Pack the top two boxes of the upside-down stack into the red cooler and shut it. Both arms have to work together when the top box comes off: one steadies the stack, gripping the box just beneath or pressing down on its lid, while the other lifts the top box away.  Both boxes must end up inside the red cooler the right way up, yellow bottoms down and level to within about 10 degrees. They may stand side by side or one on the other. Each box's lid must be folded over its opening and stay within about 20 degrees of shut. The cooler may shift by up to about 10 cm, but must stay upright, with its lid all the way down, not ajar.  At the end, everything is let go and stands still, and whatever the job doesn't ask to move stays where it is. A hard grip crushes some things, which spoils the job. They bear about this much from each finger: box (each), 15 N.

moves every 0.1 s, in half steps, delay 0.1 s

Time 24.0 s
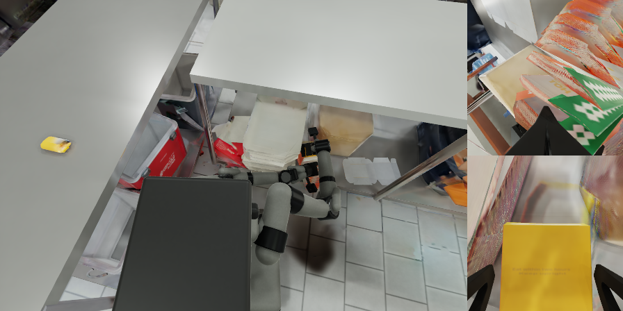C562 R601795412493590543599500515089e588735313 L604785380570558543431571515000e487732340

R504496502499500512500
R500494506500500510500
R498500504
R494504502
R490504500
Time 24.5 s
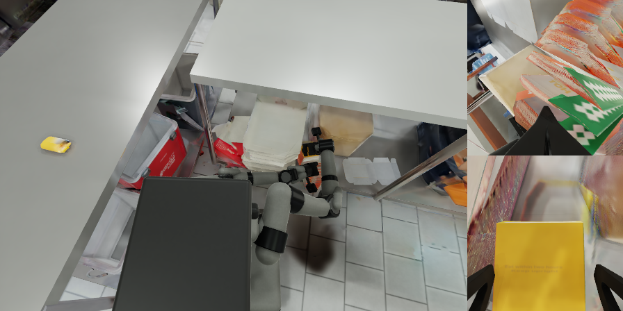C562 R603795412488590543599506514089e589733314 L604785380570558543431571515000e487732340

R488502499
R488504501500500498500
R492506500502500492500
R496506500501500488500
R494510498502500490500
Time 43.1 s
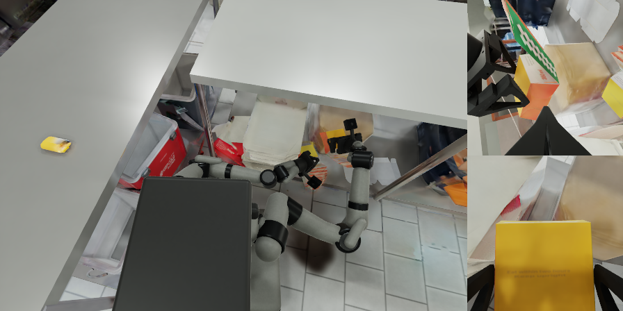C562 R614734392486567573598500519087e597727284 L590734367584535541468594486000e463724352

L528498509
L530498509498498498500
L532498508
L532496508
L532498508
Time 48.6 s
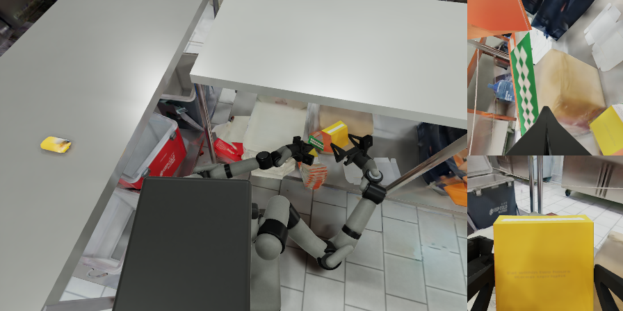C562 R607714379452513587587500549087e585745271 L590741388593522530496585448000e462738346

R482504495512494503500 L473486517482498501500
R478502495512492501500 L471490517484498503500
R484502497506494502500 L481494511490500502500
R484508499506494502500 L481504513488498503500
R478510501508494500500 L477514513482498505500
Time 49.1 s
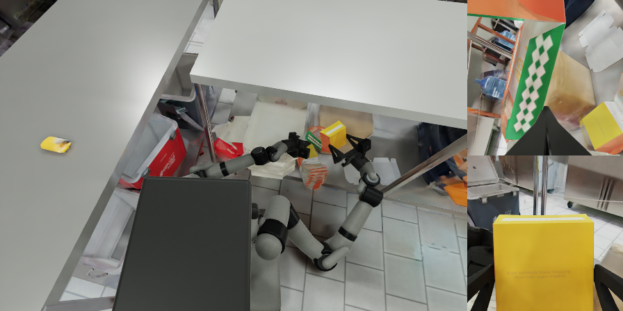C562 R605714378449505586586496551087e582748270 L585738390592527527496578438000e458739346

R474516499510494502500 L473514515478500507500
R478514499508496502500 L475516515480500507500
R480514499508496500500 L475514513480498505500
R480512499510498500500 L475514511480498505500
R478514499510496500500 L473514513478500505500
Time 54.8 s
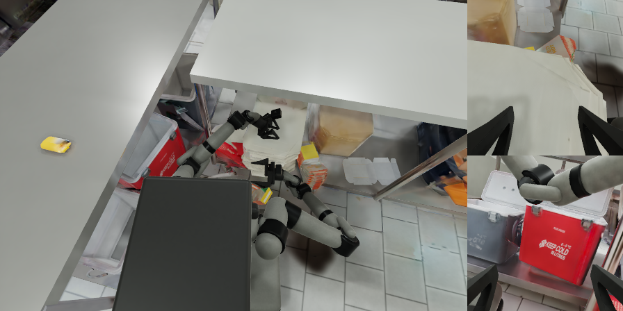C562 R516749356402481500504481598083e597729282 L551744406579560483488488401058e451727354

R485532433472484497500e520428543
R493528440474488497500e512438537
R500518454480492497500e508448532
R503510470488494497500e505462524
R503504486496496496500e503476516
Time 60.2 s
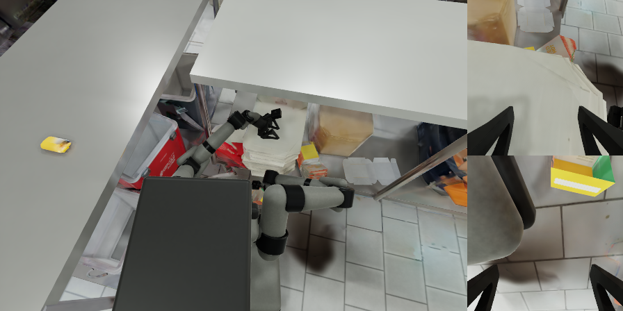C562 R547805346513599492537503593080e590707316 L551744406579560483488488401058e451727354

R446546503494500498494
R450550510496500496494
R460544510498500496494e458544536
R448544509496498496494e450542538
R451548518498500494494
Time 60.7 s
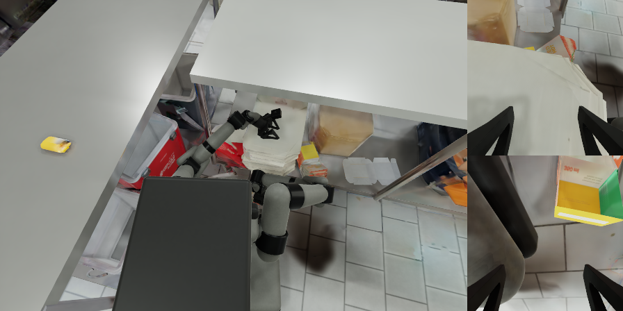C562 R537817348518598488537505593068e581723325 L551744406579560483488488401058e451727354

R455540520500500496494
R458546510496500494494
R471550511493500488494e434530535
R474550509493500488494e432522535
R468526506496498496494
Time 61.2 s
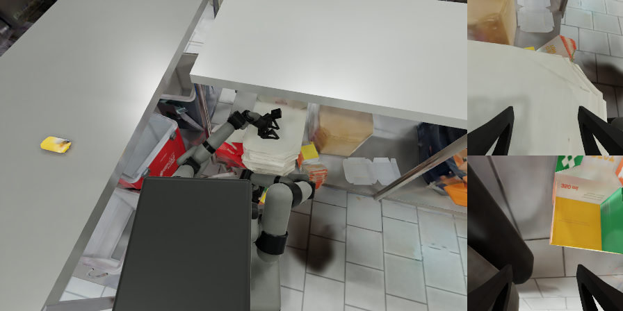C562 R530829352528595484538504592056e568732332 L551744406579560483488488401058e451727354

R477520513500500498494
R486524509498500496494
R490526504496500494494e459502520
R482522499496500496494e459498520
R482516507498500498495
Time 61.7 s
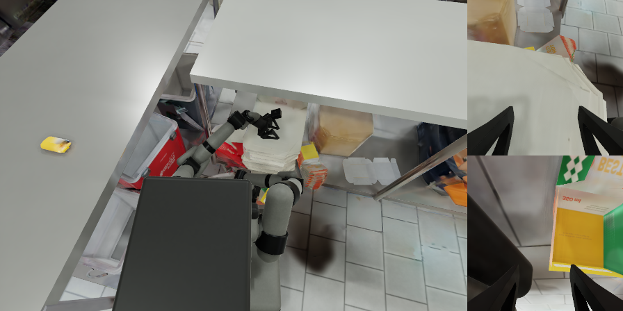C562 R528835353534592482538504592044e558735337 L551744406579560483488488401058e451727354

R487512513
R490514504498500498500
R490516500
R488516501498500498500
R488512497e476494509
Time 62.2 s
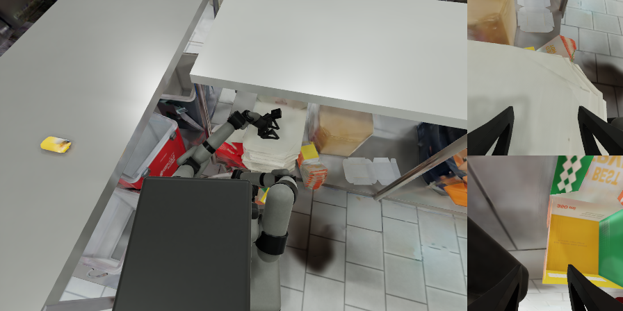C562 R526838356537591482538503592040e551735339 L551744406579560483488488401058e451727354

R490508492e484492509
R492500500
R494498508
R496500502
R494502500
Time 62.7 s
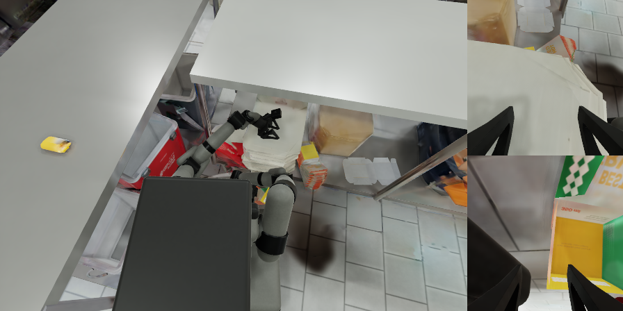C562 R526839355538591481537504593040e548734341 L551744406579559483488488401058e451727354

R496502500
hold
hold
hold
R514522501500502504500
R526538503502502506500
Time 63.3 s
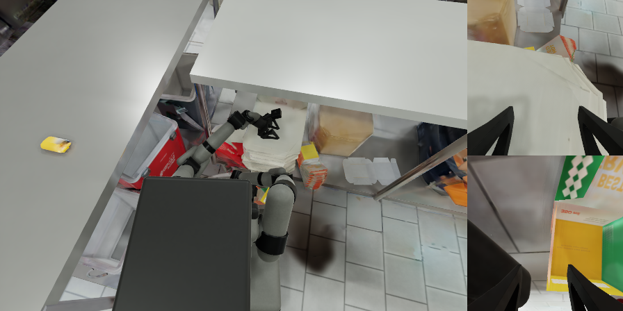C562 R525840355536592481538504592040e548734340 L551744406579559483488488401058e451727354

R532536502
R526534491500498502500
R518532491
R515528489
R514522491
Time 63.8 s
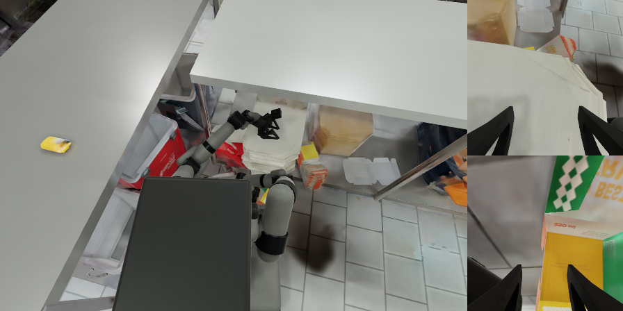C562 R529848357532593483538503592040e549736339 L551744406579559483488488401058e451727354

R506514492
R506514494
R502514494
R504516492
R504516492
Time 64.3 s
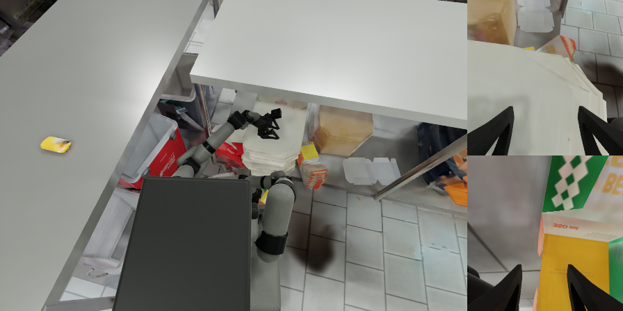C562 R532851356533593483539503592040e548737338 L551744406579559483488488401058e451727354

R504516492
R500508494498500500495
R498504494498500500495
R498502496500498500494
R500502496500498500494
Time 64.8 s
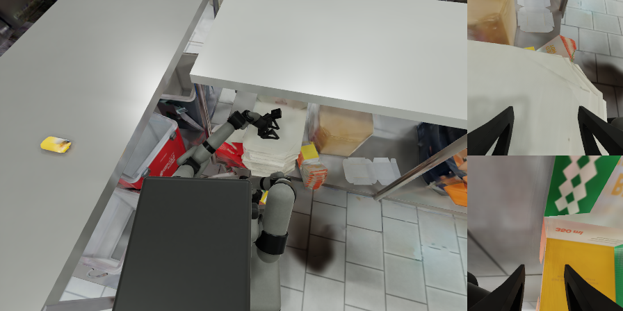C562 R533853355533593483539504592034e547738338 L551744406579559483488488401058e451727354

R500500498500498500494
R500500498500500500494
R500500498500500500494
R500500498500498500494
R500500500500498500494
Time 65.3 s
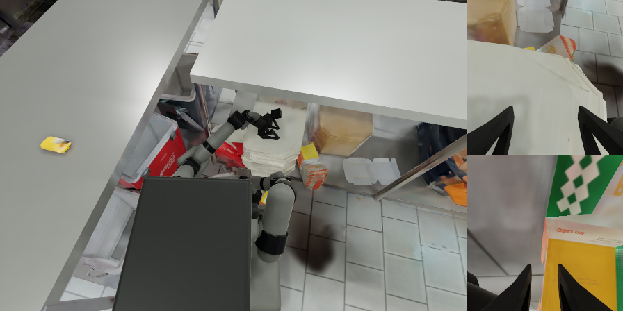C562 R532853355533593482539504592022e547739338 L551744406579559483488488401058e451727354

R500500500500500500494
R500500500500500500494
R500500500500500500494
R500500500500500500495
R500500500500500500495
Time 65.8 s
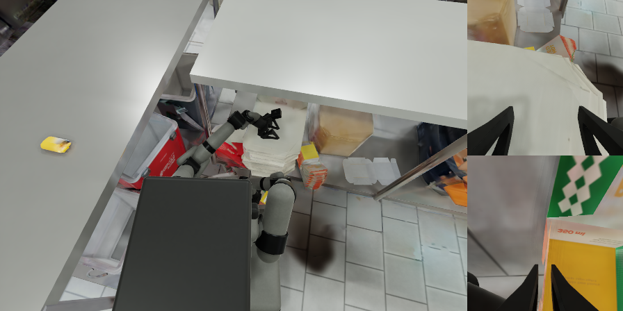C562 R532853355533593483538504592010e547739338 L551744406579559483488488401058e451727354

hold
hold
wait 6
R500500500500500500496
hold
hold
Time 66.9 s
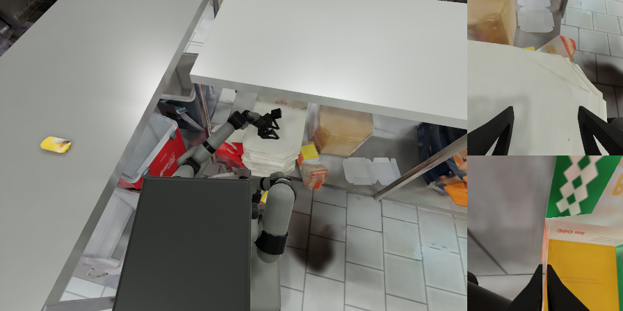C562 R533853355534593483538503592003e547738338 L551744406579559483488488401058e451727354

hold
R496502498
R498494498500500502508
R498486498
R494474498
R500466500
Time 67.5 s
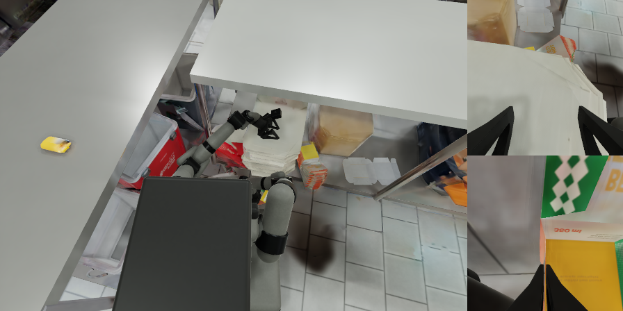C562 R531852354532593483538504593002e549738338 L551744406579559483488488401058e451727354

R508476506
R516488507
R512496503
R510498502
R510498502
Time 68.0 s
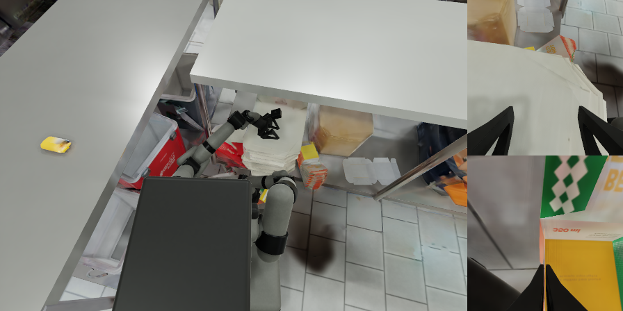C562 R530848354531594483537504593002e551736339 L551744406579559483488488401058e451727354

R508498502
R508498502
R506498502
R504498502
hold
hold
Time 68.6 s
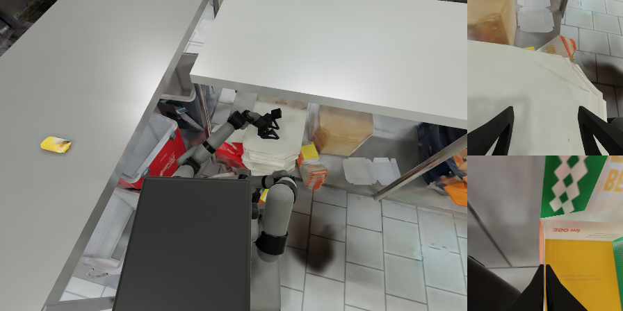C562 R531848355532593483538504593002e551736339 L551744406579559483488488401058e451727354

hold
L500494510496494496500e504500500
L502476534485480487500e512500501
L499454566473464475500e520502503
L492446582460454466500e528504503
L486448583450452462500e532506502
L480462575444456463500e534508500
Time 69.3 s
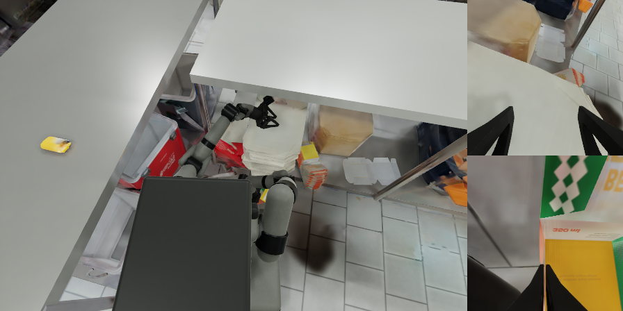C562 R531848355532593483538504593002e551736339 L549733420591541495509468406058e454727355

L479474559446464467500e532506498
L484484537455474472500e524506499
L491492518471486481500e516506497
L500500506488496493500e510502500
L504504500
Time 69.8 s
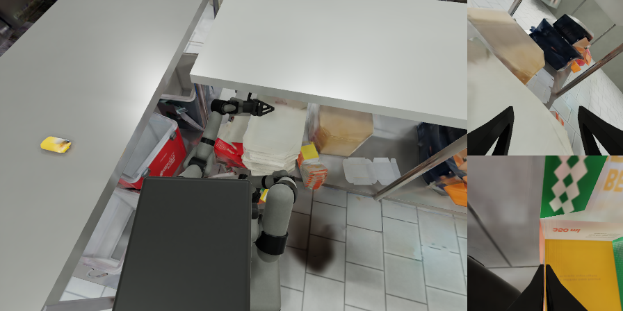C562 R531848355532593483538504593002e551736339 L544727432598519508519434427058e460728355

L504502498
hold
hold
R472484493495504514500
R445470489491508528500
R437452485488508539500
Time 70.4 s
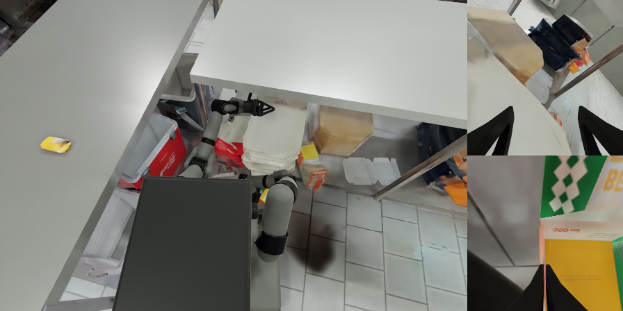C562 R529846353528594480539508592002e553734339 L544728432598519507518433428058e460728355

R445444487488508539500
R465432482488508537500
R473424477488508539500
R483410479488506539500
R495400482490504537500
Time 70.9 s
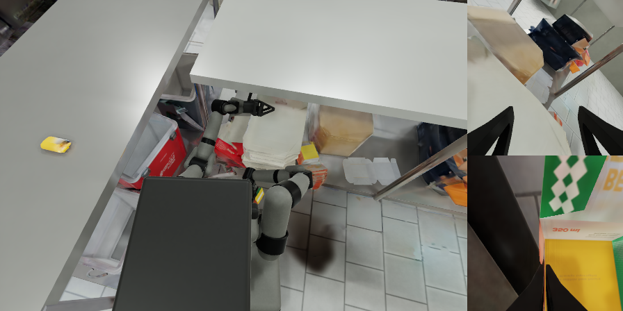C562 R517830348494595469538531587002e566721337 L544728432598519507518433428058e460728355

R509394486496502532500
R517394487497502530500
R529398479497500526500
R535402470497498524500
R542408462499496520500
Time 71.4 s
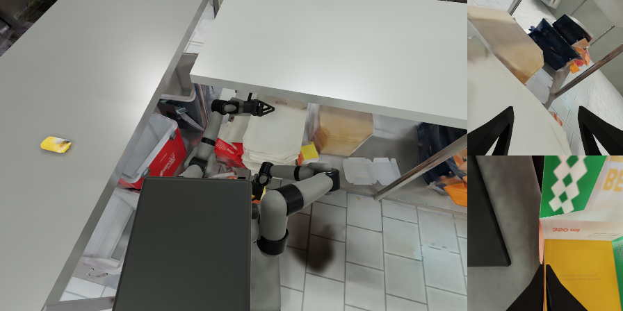C562 R520805343469588465528544585002e582699327 L544728432598519507518433428058e460728355

R548410462501498518500
R554412467503498516500
R561412475507498512500
R567414485510498508500
R567416487512498505500
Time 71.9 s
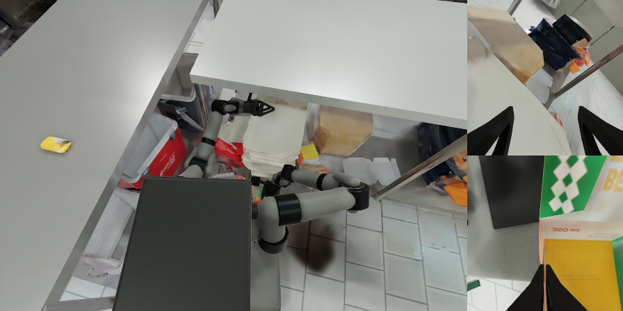C562 R533784334459584465520546587002e590678304 L544728432598519508518433428058e460728355

R572420492516498501500
R574420492518498497500
R578424498518498491500
R580426502519498487500
R580430506519496483500
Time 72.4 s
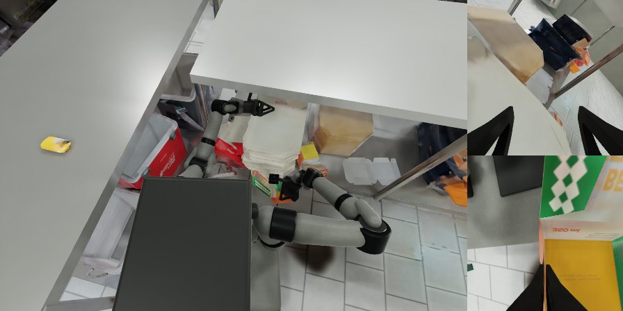C562 R553765332463590476521533592002e588667275 L544728432598519508518433428058e460728355

R580434506519496479500
R579440522519496473500
R576442536521494469500
R558454549521490469500
R541466554517490473500
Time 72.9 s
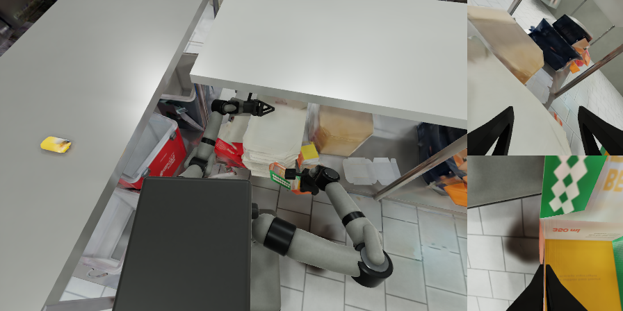C562 R573751337485598491523513596002e584667259 L544728432598519508518433428058e460728355

R524480545511490481500
R517484557513488481500
R517488567515490479500
R513488569517488481500
R509496568515488483500
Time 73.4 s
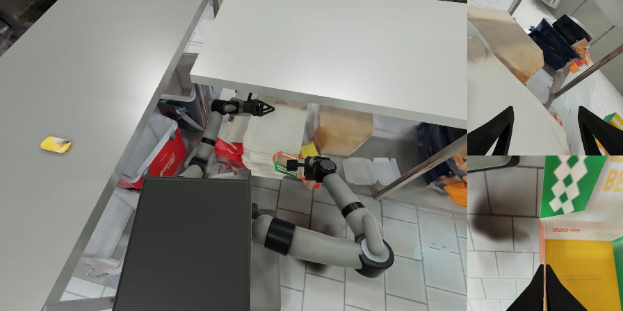C562 R579746351503600504517496598002e585665264 L544728432598519508518433428058e460728355

R510500572515490485500
R508498576515490485500
R504500574515490489500
R506502574517492489500
R504504574518492491500
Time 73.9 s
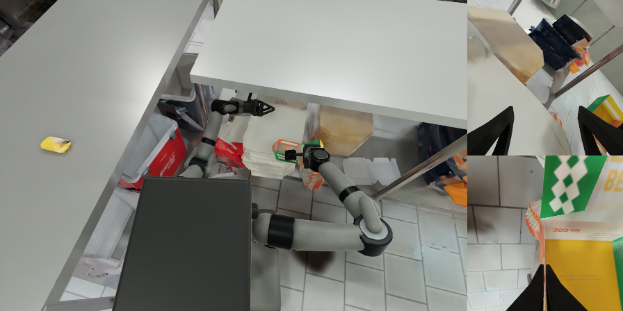C562 R582745369513597519509480598002e587664276 L544728432598519508518433428058e460728355

R502504574518492493500
R504504576520492493500
R502504572518492495500
R502506572520492497500
R502504576522492497500
